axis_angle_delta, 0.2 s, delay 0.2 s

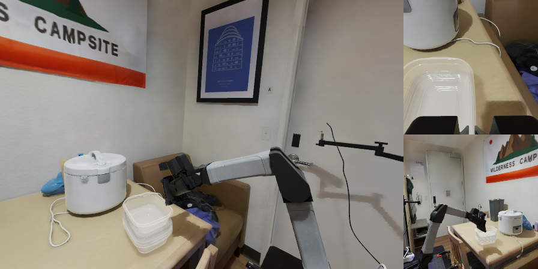R 527 51 141, 80 -20 -57, -23 -97 1, 7. Camera 82 480 520, 57 -81 -14, -81 -58 7

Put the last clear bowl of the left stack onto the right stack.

position: 0.4 -0.1 -3.0; rotation: 0.28 -0.30 0.91 1.0; gripper: 0.0
